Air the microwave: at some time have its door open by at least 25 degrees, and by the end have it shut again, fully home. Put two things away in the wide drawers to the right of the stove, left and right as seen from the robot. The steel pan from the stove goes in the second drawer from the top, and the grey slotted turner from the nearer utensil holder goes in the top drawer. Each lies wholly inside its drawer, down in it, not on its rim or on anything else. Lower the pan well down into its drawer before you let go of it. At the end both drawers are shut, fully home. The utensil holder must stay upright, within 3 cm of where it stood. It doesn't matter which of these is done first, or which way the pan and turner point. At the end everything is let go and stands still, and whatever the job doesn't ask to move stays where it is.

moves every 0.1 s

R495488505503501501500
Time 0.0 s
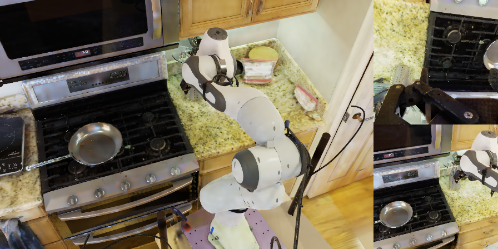C549 R507764526481596521410491458087e555707397

R489475511505501501500
R481456519509502502494
R474441524512504503494
R470433528513505503491
R468431530513505503500
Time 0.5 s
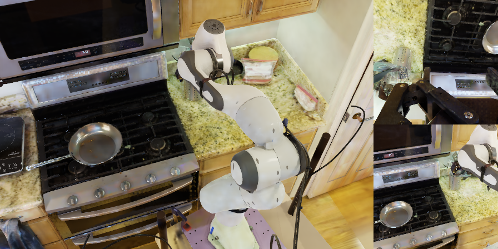C549 R502751531479593531409494458081e554707397

R468431532513505503492
R469432535513505503500
R470433536513505503492
R470433536513505502500
R471432537514506502493
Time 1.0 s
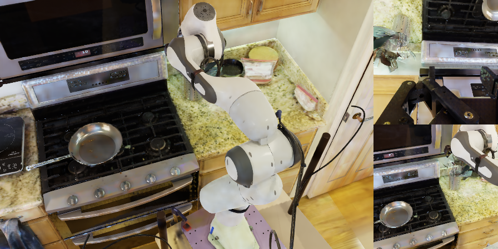C549 R490724541476583549408496461068e550705402

R471431537514506502500
R471431537514506502493
R472431537513506502500
R474436535512506502493
R477441534511506502500
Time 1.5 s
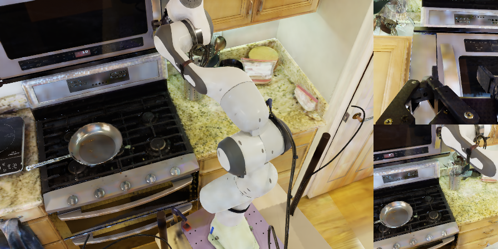C549 R479701550475573564406498465059e545702409

R482453530509505501500
R487461526508504501500
R493474520505504501500
R497483515503503500500
R500490511502503500500
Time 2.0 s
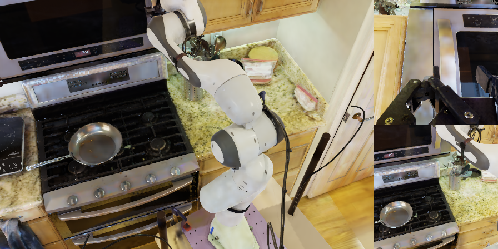C549 R474691555475568569406499467058e541702415

R501493508502503500500
R502494507501503500500
R501494506
R501495506
R500497504
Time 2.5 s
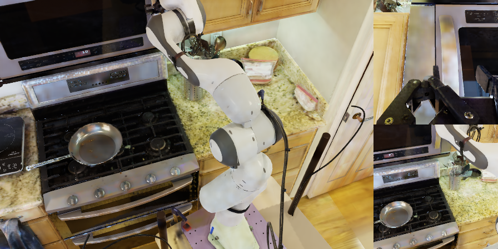C549 R474690557476567570405499469058e540701416

R500499503
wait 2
R501500498
R501500497
R501501497
R501501497
R501501498
R501501498
R501501498
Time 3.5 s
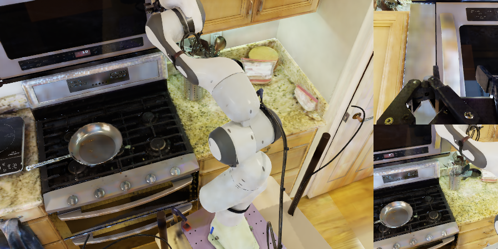C549 R474689558477567570405499469058e540701417

R501501498
R501501498
R500500498
hold
R497510510
R493521522
R490530532
R488535540
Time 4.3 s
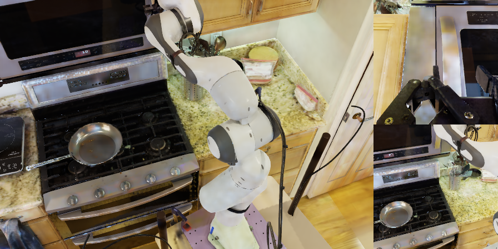C549 R473694561477569569405499469058e539701420

R488534542
R489531540
R491526535503500501500
R493522530503500501500
R495514521503500501500
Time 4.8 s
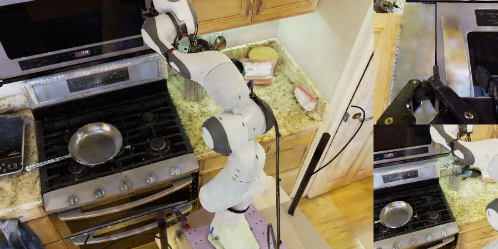C549 R469705572478569569405500469058e535702427

R498508514503500501500
R499503508503500501460
R500500506503500501460
R500500505503500501460
R500500505503500501460
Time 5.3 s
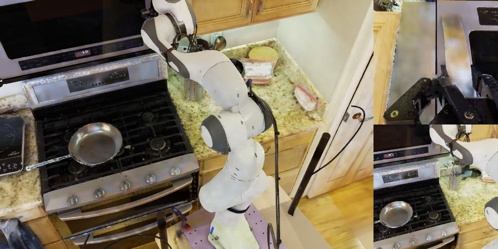C549 R469706574478569569405500469035e535702428

R500502504502500501463
R499502503502500501466
R499502503501500501466
R499502503501500501466
R499502503
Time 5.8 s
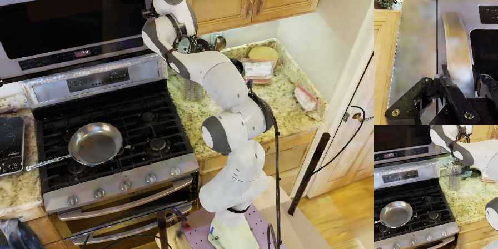C549 R469706574477567571405500469033e535702428

R499502503
R499502503
R499502503
R500502498
R501502492500502500490
R502502485499503500490
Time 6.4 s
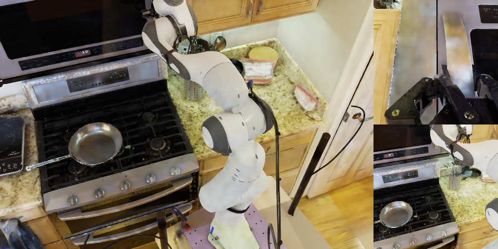C549 R469706574477566571405500470033e535702427

R504503478499504500490
R506503459498507500490
R509503442498509500490
R510503421497511500490
R510503406496513500490
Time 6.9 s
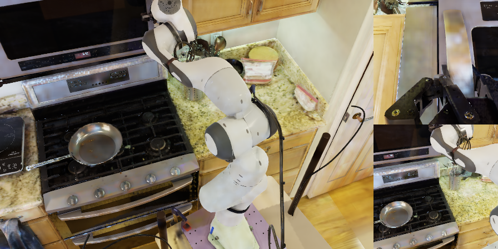C549 R470705569482564574403500476033e537701422

R508503396496514500490
R505503393496515500490
R501502397497514500490
R497502405499513500490
R494502412499513499490
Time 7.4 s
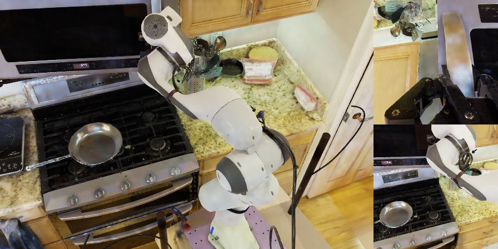C549 R473706534496567574400499496033e543706396

R491502415499513499490
R488502417499513499490
R486501418499513499490
R484501425499511499490
R484501432499510499490
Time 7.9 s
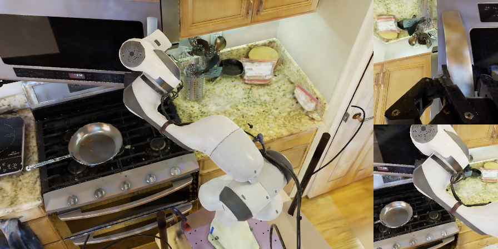C549 R470706506509566575401498513033e544712382

R486501446498508499490
R488501457497507499490
R492502472496504499490
R495502482495502499490
R496502489495501499490
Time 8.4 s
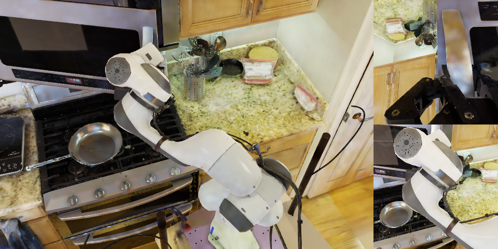C549 R467705495513564576402498519034e543715377

R497502490495501499490
R497502490495501499490
R497502490495501499490
R497502491495501499490
R498502494496500499490
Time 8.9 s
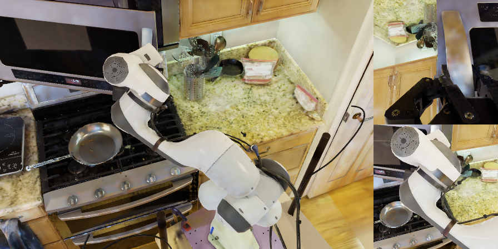C549 R467706493514566574402498520034e542715377

R499501498497499499490
hold
hold
hold
hold
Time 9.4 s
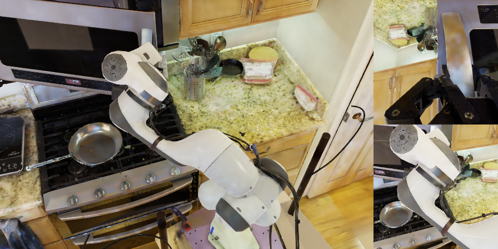C549 R467706492515567573402499520034e541714378

hold
hold
R504501515500497500490
R507501529500494500490
R512501549500491500490
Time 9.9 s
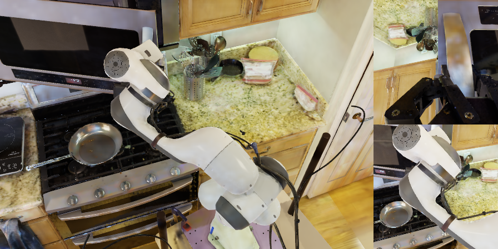C549 R468706496513568572402501518034e541713379

R515501565501488500490
R514501573502486501490
R512500576502486501490
R509501575502486502490
R506501573502487502490
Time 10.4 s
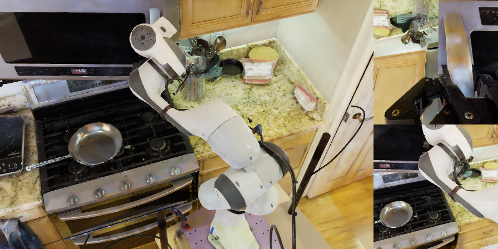C549 R472706524501568573400501500033e542708390

R503501572502487502490
R501501571501487502490
R498501572500487501490
R496501573500487501490
R494501569500488501490
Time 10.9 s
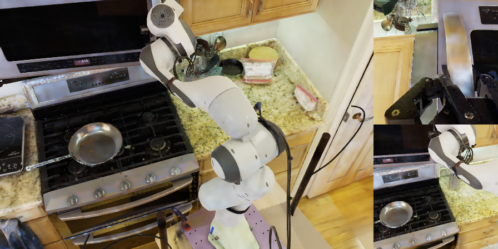C549 R473706547490567573401501485033e540703405

R493501567500488501490
R492501559501490501490
R493501551501492501490
R494501537500495501490
R495502524500497501490
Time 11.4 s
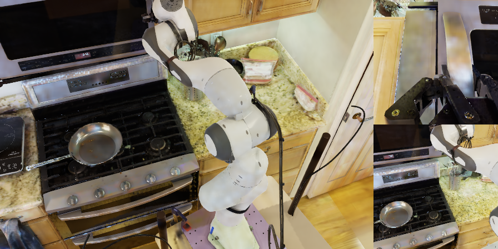C549 R470706567480567572404501472034e537701421

R497502515
R498502509499499501490
R498502506
R498502505498499502490
R498502505
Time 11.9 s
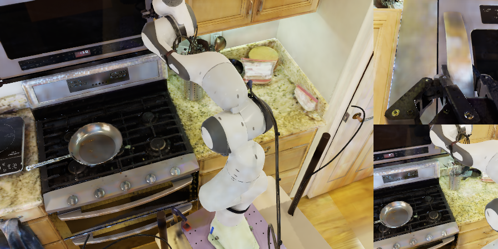C549 R469706574478567571405501469033e535702427

R498502505498499502490
R498502505
R498502505
R499502505499500501516
R499502505500500501516
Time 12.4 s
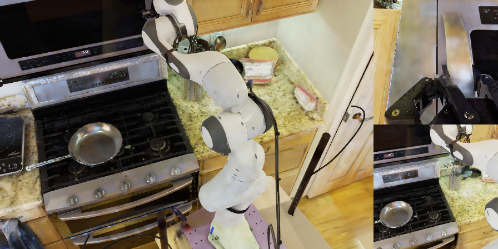C549 R469706574477567570405501468036e535702428

R499502505500500501516
R498500504500501501510
R497494500
R498491497
R500492495
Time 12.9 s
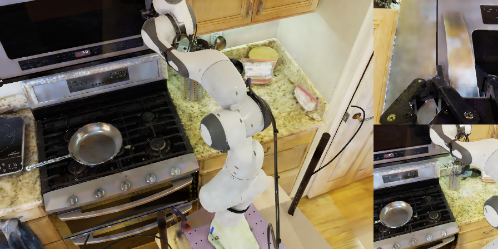C549 R468707576476568570405501468049e534702430

R502495495
R503499496
R503500496
R502502497
R502503497
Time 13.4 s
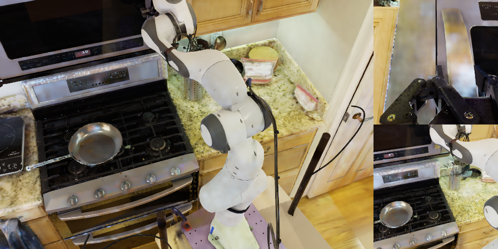C549 R468705576476567570405500468049e534702429

R502503497
R502504497
R502503498
R501502498
hold
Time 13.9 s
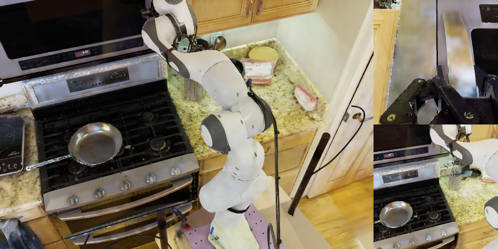C549 R468706575477567570405500469049e535702429

hold
hold
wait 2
R503490490
R506479478
R514469461499500501500
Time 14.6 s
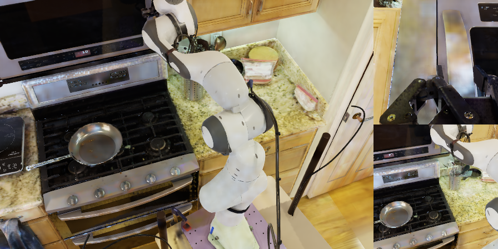C549 R469704574477567571405500469049e535702428

R522464446497501502500
R533489449492503505500
R541518456488504509500
R545548471484505512495
R546566483483506513495
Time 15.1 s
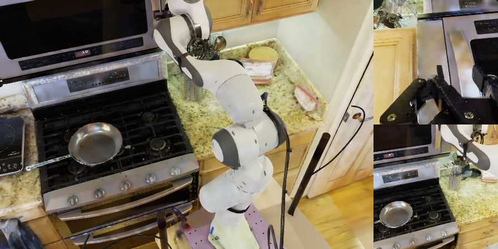C549 R483703559476571566404490475046e543702414

R544572488483506513494
R542571489484505513500
R540567488485505514500
R540563488486505514500
R540561489487504514495
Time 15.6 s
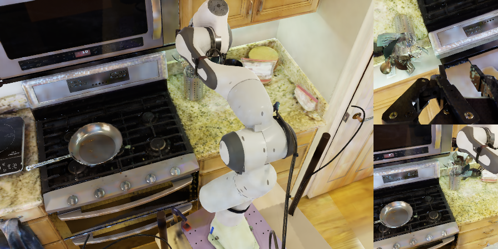C549 R500730556471581551405472491041e548703409

R540560490488504514495
R540559491488504514494
R540558492488505514500
R540557493489505514500
R541557494489505514500
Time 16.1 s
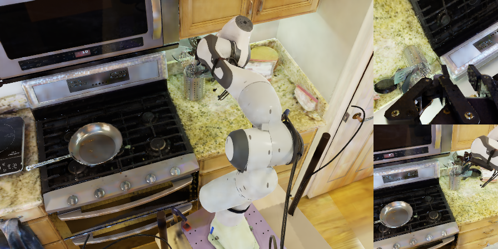C549 R517755553462585537410457506035e552703409

R541557495489506514495
R542558497490506513495
R542558498491507512495
R543558499491507512500
R544558500493508512500
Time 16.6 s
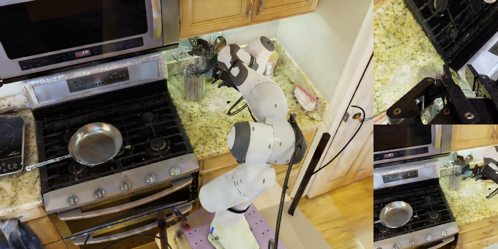C549 R531776549453584529418447522029e554703412

R545558501494508511500
R546558502495509510500
R547559503496510510500
R548559504497511509500
R550560505498511508500
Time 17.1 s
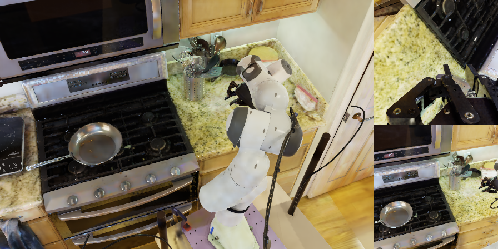C549 R548802545444579526432438539029e553703423

R551561505499512507495
R552562505500512506495
R553562504500512506500
R553563503500512505500
R554563503501512505500
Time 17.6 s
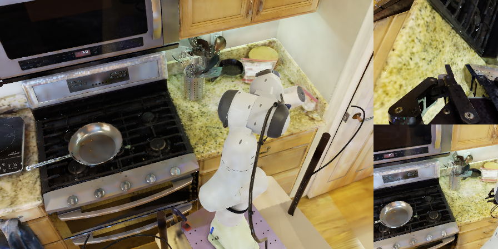C549 R563826542441574533446434552024e548705443

R556563505502512504500
R558563506503512504500
R559564508503513503500
R558566508503513503500
R556568508503512504500
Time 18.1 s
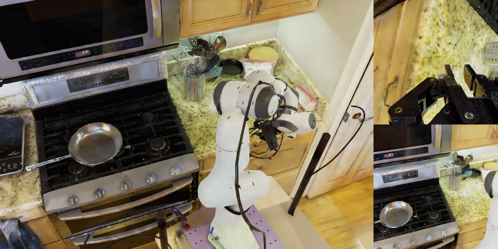C549 R580849539444570544462431562024e547716467

R556569508504512504500
R557570508504512504500
R555572510504511503500
R553573512504510503500
R549575516504507502500
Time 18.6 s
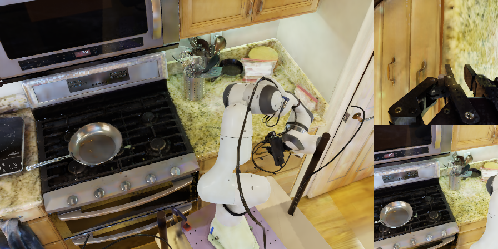C549 R597873537448567553477430567024e557735485

R547576519504504501500
R542573522505502501500
R537569523505500500500
R531557522505499500500
R526546520505499500500
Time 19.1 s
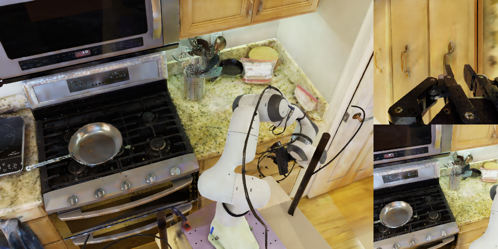C549 R607896540449567554480430568024e568755493

R520530518505499499500
R516517516506500499500
R512508514506501500500
R510503513506501500500
R509501512506501500500
